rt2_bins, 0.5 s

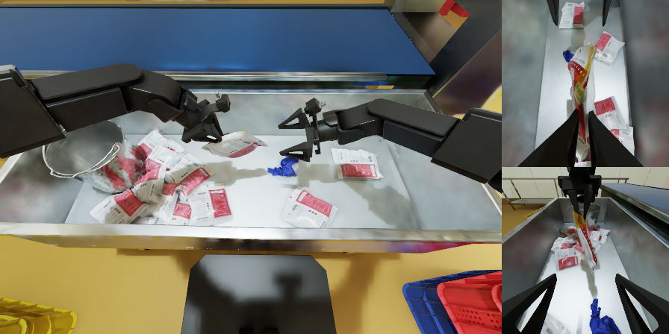R 546 -59 264, 2 93 -36, 100 -2 -1, 90. L 537 115 275, 1 -55 -83, -100 0 -1, 13. Base. Camera 217 25 682, 50 1 -87, 1 -100 -1

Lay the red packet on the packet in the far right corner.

0 128 132 125 129 127 129 26 127 126 128 127 129 127 255 128 128 128
